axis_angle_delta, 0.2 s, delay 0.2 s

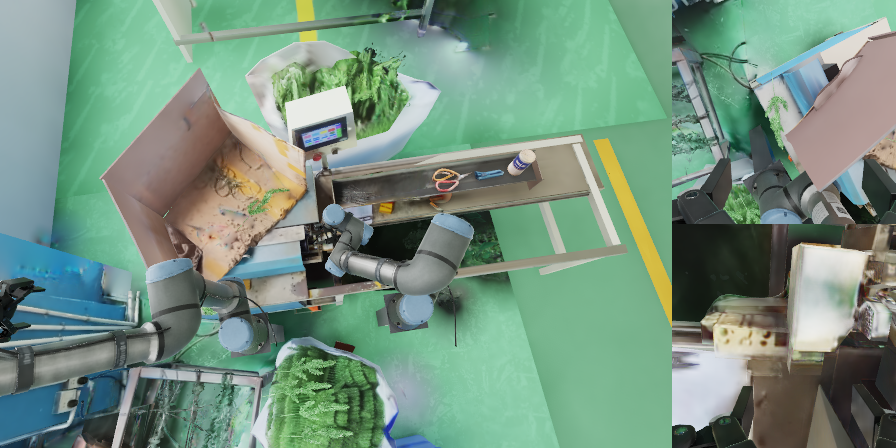R 409 -60 -23, 17 5 -98, -9 100 3, 68. L 124 713 555, 19 -7 -98, 87 -45 20, 87. Camera -48 -25 1447, 30 -4 -95, -14 -99 0

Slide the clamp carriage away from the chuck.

right position: 0.4 0.0 -2.8; rotation: -0.80 0.55 -0.22 0.2; gripper: 6.7
left position: 0.0 0.0 0.0; rotation: -0.35 -0.91 0.20 0.1; gripper: 8.7
